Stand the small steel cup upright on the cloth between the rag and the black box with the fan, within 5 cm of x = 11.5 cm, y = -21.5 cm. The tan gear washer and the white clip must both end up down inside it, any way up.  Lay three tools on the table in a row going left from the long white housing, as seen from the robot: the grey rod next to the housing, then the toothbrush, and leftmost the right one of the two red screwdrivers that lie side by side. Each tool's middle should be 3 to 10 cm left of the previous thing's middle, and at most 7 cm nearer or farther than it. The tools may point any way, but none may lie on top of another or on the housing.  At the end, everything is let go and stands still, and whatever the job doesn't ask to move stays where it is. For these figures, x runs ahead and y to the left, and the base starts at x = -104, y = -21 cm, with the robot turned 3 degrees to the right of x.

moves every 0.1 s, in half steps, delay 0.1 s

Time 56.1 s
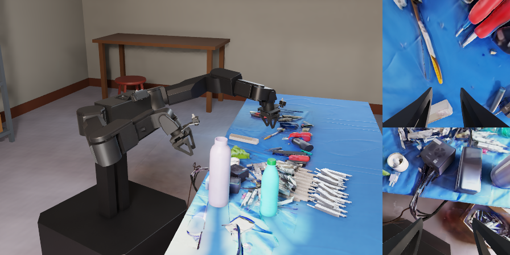C521 R507671640561579493488500401067e426639593 L605685751515599508553499415038e538625784

L522512538501478502500
L522514538503478501500
L518516536501480502500
L512512528501486502500
L512510524501488502500
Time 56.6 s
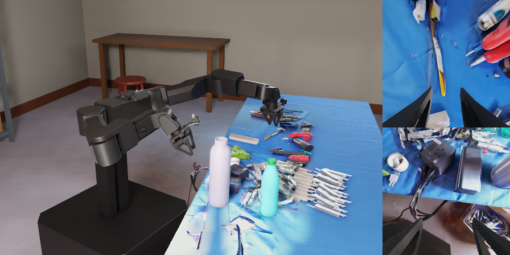C521 R507671640561579493488500401067e426639593 L609686758514599510565498424038e539626782

L510510522503490501500
L510512522503488501500
L509514523502488503500
L510512525502488503500
L508510522503492501500
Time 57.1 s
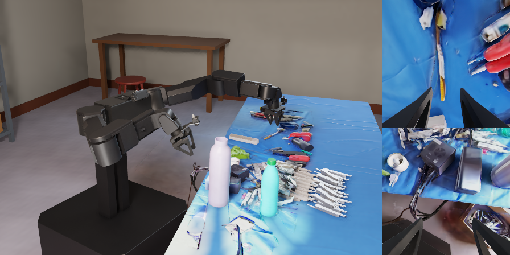C521 R507671640561579493488500401067e426639593 L612686761513599510571498429038e540627780

L503512518503496501500
L499514513
L499514513
L499512513
L499512513
L499508513
